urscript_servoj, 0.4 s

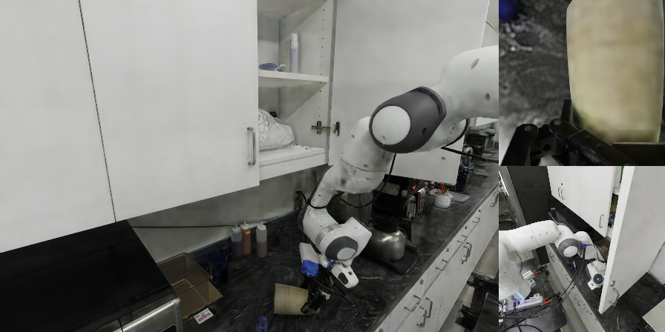R joints -9 82 2 -81 95 157 32, 600 -44 37, 36 37 -86, 72 -69 1, 88. Camera 147 513 685, 77 -59 -23, -61 -79 -2
servoj([-0.1494, 1.4340, 0.0318, -1.4150, 1.6536, 2.7439, 0.5651])
rq_move(0)

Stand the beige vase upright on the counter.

servoj([0.1608, 1.4299, -0.2072, -1.4524, 1.2915, 2.8002, 1.2107])
